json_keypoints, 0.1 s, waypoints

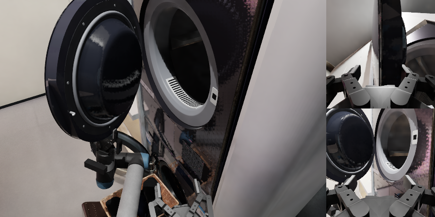R 144 130 1220, 80 59 12, 59 -81 0, 85. L 283 504 1101, 27 -1 96, 12 -99 -5, 71. Camera -127 11 1735, 65 37 -66, 49 -87 -1
{"right": {"points": [47.6, 59.2, 1205.1, 112.5, 172.0, 1219.7, 174.7, 87.5, 1219.5]}, "left": {"points": [251.1, 505.2, 985.2, 288.7, 458.7, 1098.8, 278.0, 548.7, 1102.9]}}

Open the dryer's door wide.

{"right": {"points": [39.7, 37.1, 1191.0, 103.2, 150.5, 1207.7, 166.2, 66.5, 1207.8]}, "left": {"points": [254.5, 545.7, 981.5, 284.6, 499.0, 1097.1, 284.6, 589.9, 1098.2]}}
